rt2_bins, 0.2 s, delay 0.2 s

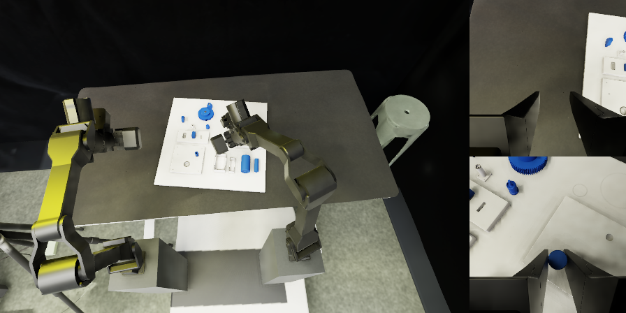R 398 -81 43, 50 22 -84, 40 -92 0, 13. L 330 277 181, 57 0 -82, 1 -100 0, 32. Camera -115 -49 865, 47 -3 -88, -8 -100 0

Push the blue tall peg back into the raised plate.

0 128 128 128 128 128 128 156 128 128 128 128 128 128 161
